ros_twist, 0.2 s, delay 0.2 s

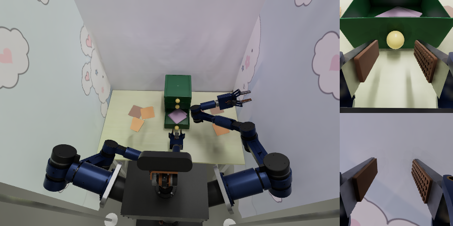R 526 -457 342, 12 -95 27, -45 -30 -84, 46. L 414 -37 65, 85 -1 -53, -1 -100 0, 46. Camera -187 -29 1282, 52 3 -85, 4 -100 -1

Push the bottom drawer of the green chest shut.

right_twist: {linear: {x: 0.000, y: 0.000, z: 0.000}, angular: {x: 0.00, y: 0.00, z: 0.00}}
right_gripper: {position: 0.045}
left_twist: {linear: {x: 0.108, y: 0.013, z: -0.069}, angular: {x: 0.00, y: 0.00, z: 0.00}}
left_gripper: {position: 0.045}
